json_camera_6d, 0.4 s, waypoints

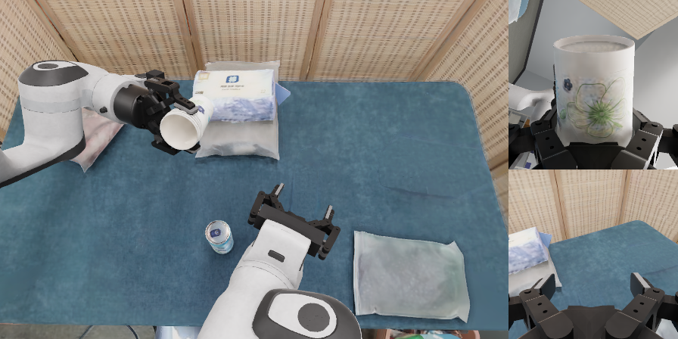R 89 54 594, 40 -52 75, 89 41 -18, 85. L -110 -72 588, 86 37 -35, 9 -79 -61, 70. Camera 862, 1 -37 -93
{"right": {"position": [0.089, 0.054, 0.594], "rotation": [0.213, -0.746, -0.631, 0.893, 0.411, -0.184], "gripper": 0.085}, "left": {"position": [-0.110, -0.072, 0.588], "rotation": [0.502, -0.495, 0.709, 0.087, -0.787, -0.611], "gripper": 0.070}}

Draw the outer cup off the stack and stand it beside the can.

{"right": {"position": [0.047, 0.077, 0.582], "rotation": [0.105, -0.682, -0.723, 0.959, 0.261, -0.107], "gripper": 0.085}, "left": {"position": [-0.107, -0.064, 0.584], "rotation": [0.573, -0.270, 0.774, 0.262, -0.834, -0.485], "gripper": 0.070}}
